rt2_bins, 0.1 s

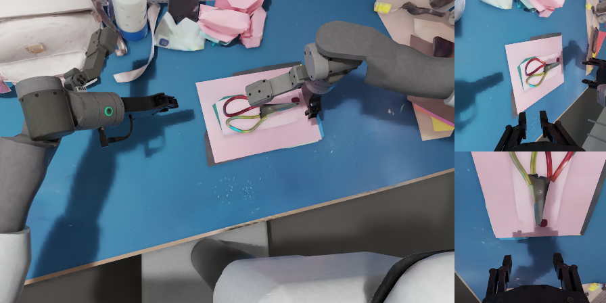R 397 -144 135, 6 -26 -97, 98 20 0, 58. L 367 167 171, 25 -69 -68, 8 -69 72, 20. Camera 157 205 852, 16 -22 -96, -6 -98 21

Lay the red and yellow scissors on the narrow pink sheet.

1 128 128 128 128 128 128 51 128 128 128 128 128 128 180
